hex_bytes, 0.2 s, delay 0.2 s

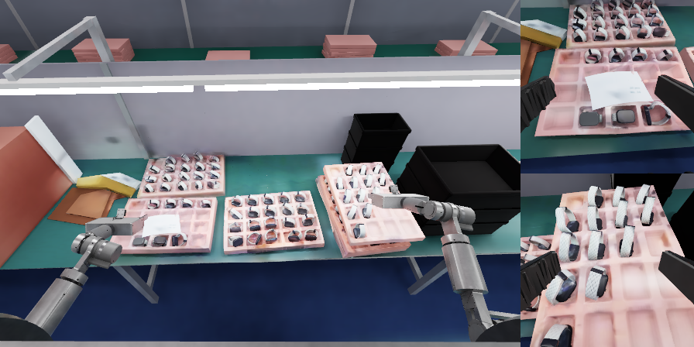R 508 823 644, -2 69 72, 100 2 0, 96. L -532 872 574, 0 67 74, 100 0 0, 96. Base. Camera 1116, 0 73 69, 100 0 0

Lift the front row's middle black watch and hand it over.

800800800800800800002800800800800800800000882811800
